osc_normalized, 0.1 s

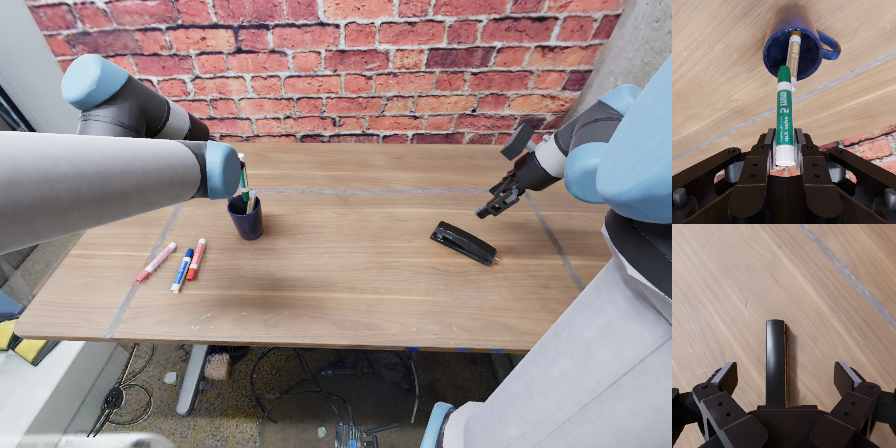R 558 -301 155, 25 35 -90, 81 -59 0, 85. L 596 257 234, 48 -35 -80, 58 81 -1, 16. Camera 39 24 639, 68 2 -73, 2 -100 -1

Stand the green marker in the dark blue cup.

[0.000, 0.000, 0.000, 0.000, 0.000, 0.000, -1.00, -0.004, 0.002, -0.036, 0.000, 0.000, 0.000, 1.00]
